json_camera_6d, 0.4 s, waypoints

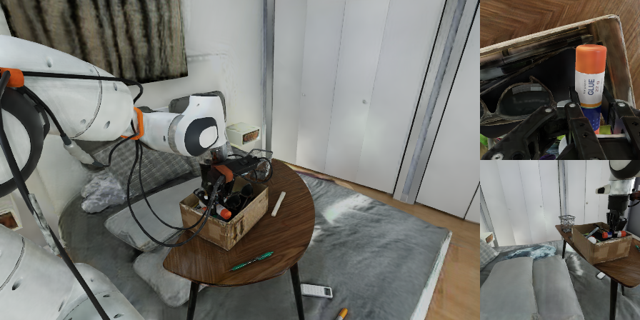R -68 147 779, 7 90 43, -77 32 -55, 26. Camera 590, -5 -89 -45
{"arm": {"position": [-0.068, 0.147, 0.779], "rotation": [0.635, 0.297, -0.713, -0.770, 0.324, -0.550], "gripper": 0.026}}

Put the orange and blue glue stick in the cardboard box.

{"arm": {"position": [-0.072, 0.153, 0.789], "rotation": [0.655, 0.313, -0.688, -0.755, 0.325, -0.570], "gripper": 0.000}}
